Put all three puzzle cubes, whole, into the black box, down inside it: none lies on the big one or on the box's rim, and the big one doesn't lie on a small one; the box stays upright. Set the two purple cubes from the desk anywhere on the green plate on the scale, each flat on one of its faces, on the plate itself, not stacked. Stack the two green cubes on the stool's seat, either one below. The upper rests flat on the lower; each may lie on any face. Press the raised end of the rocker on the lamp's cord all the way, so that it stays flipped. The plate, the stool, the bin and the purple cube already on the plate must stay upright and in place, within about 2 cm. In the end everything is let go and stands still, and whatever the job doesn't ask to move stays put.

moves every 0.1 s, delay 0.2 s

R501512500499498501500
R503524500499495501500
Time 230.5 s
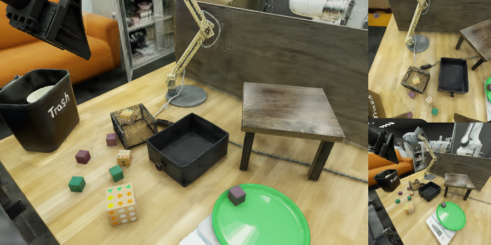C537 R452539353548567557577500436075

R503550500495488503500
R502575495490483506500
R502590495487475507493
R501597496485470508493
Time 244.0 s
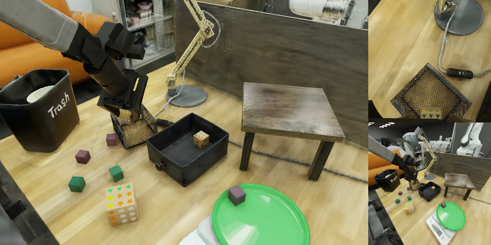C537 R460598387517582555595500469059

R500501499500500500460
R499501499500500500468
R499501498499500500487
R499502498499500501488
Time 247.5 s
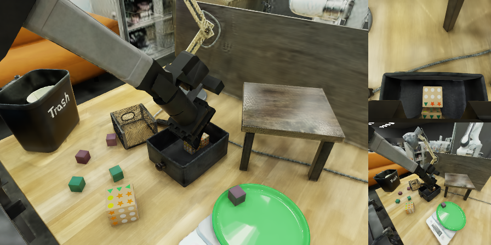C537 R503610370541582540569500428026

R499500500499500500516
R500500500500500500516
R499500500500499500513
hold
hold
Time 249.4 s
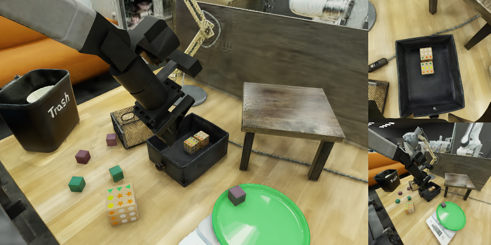C537 R484590353540587528557501418059

R451500445499523503509
R454503448500521503500
R463503459500516502505
R471503468500512501500
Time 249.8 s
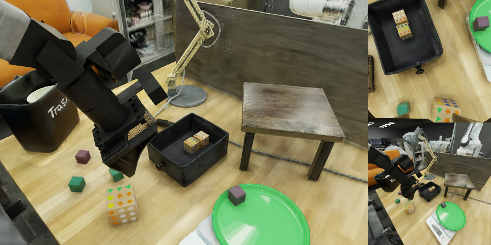C537 R467591335540590516536500407071

R483500482500507500500
R490499489500504499500
R495497494
R495497494
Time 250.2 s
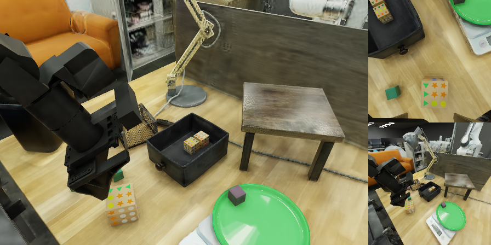C537 R459592326540591511526500404073

R496497495
R496497495
R497497496
R498499497
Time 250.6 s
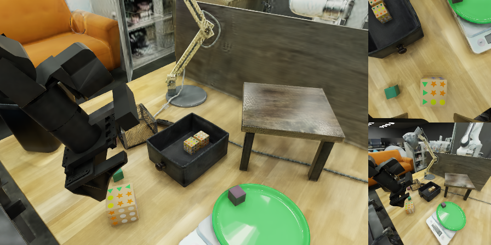C537 R459592326540591511526500403073

R498500498
hold
hold
hold
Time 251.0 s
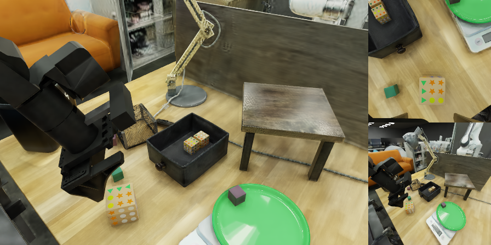C537 R458592325541591510525500403073

hold
R504510500
R508520501
R513532502
R512543501498499503500
R508541500498499504500
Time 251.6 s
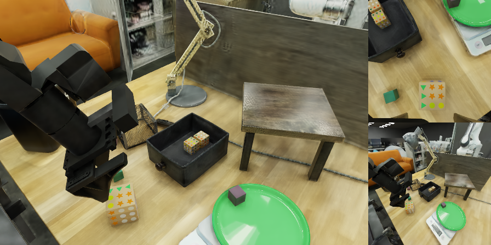C537 R461594326544589512523501403073

R506534500498498504500
R504525502499497503500
R504521503499497503500
R502515503499497502500
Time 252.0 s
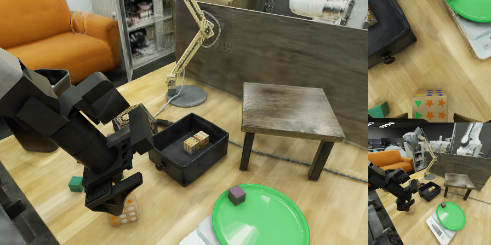C537 R465604325543590510521500402073

R501510503500497502500
R502505504501497501500
R502505504500497501500
R502505504500497501500
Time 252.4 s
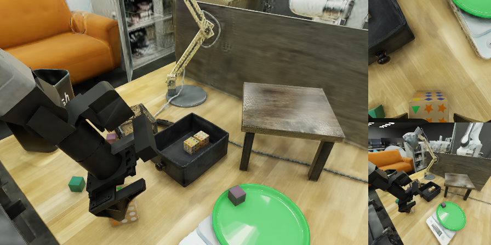C537 R465608325542590509522499402073

R502505505501497501500
R502504505
R502501504
R502499504
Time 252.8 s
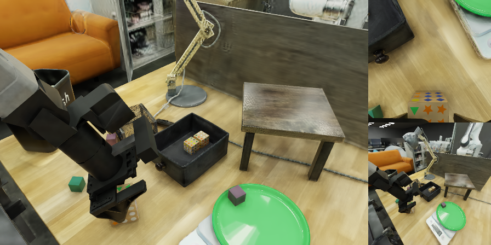C537 R465609325541591509523499403073

R503499503
R503499502
R503499502
hold
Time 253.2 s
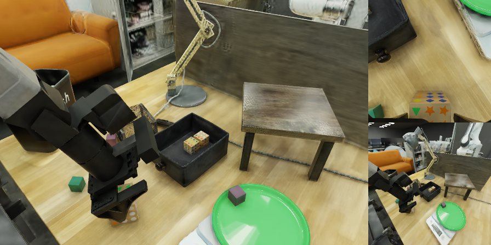C537 R465609325541591510524500403073

hold
hold
hold
R499500499499500500466
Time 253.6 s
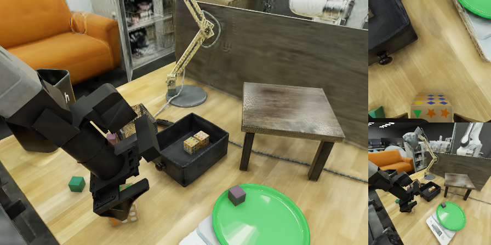C537 R466609326541591510524500403073

R499500499499500500466
R499500499500500500479
R499500500500500500487
R499500500500500501487
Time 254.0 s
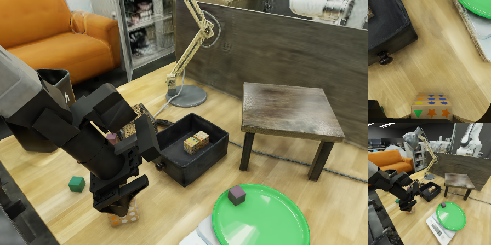C537 R466609326541591511524500403053

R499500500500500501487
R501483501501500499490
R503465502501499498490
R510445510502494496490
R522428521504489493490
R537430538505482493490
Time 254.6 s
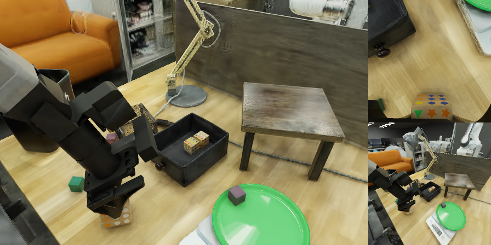C537 R463606324536593508525498403053

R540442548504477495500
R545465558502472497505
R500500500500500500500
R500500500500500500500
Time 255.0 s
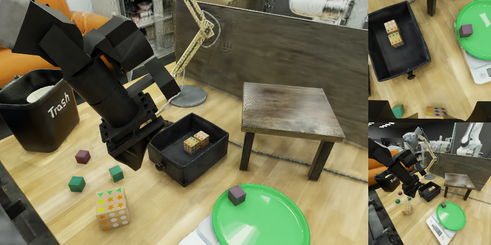C537 R476583335541590517539500408039

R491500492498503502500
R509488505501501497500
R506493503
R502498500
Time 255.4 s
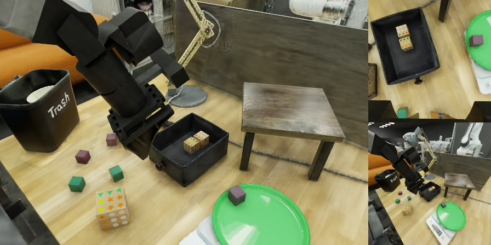C537 R477584338538591519543501410038

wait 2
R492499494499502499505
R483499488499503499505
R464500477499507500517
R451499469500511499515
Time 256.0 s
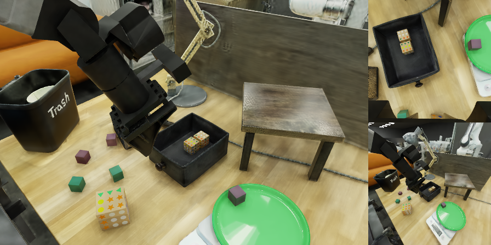C537 R478582338540590519542500409041

R447497467501513498519
R447498469502513498511
R457500475501511499510
R465502479501509500500
